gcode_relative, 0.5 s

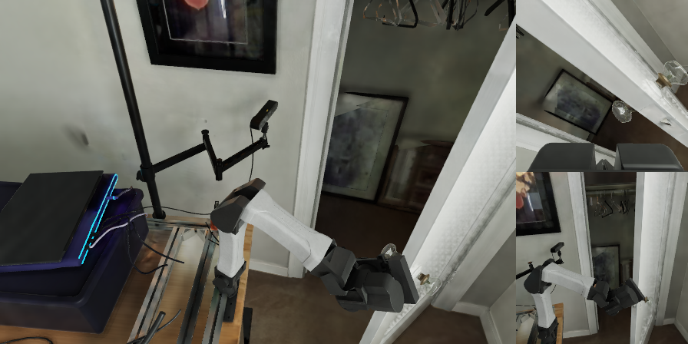R -13 -379 219, 74 -61 -28, -59 -38 -71, 0. Camera -514 -141 892, 78 7 -62, 9 -100 0

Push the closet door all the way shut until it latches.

G91 G1 X-22.3 Y-50.5 Z-11.2 A3.9 B-5.5 C-0.7 S0.0
